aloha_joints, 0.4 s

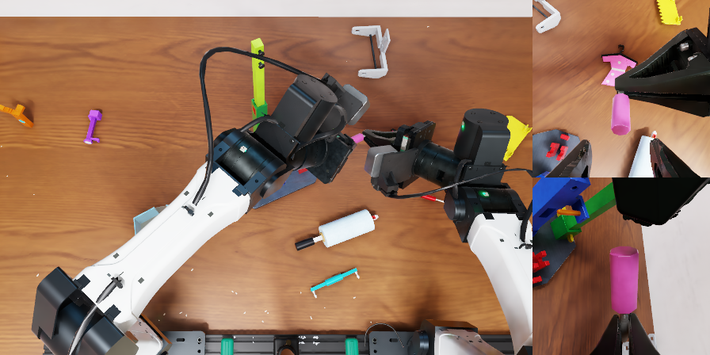R joints 0 74 44 -6 -46 -86, 349 -139 215, 57 71 -41, 63 -6 78, 4. L joints -42 93 83 -35 12 -5, 318 -82 260, 39 -62 -68, -72 -67 19, 34. Camera 29 36 909, 33 0 -94, 0 -100 0
[-0.740, 1.620, 1.442, -0.606, 0.211, -0.089, 0.37, 0.000, 1.291, 0.764, -0.103, -0.809, -1.507, 0.04]

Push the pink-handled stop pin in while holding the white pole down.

[-0.752, 1.666, 1.436, -0.559, 0.198, -0.102, 0.38, 0.000, 1.291, 0.764, -0.103, -0.809, -1.507, 0.00]
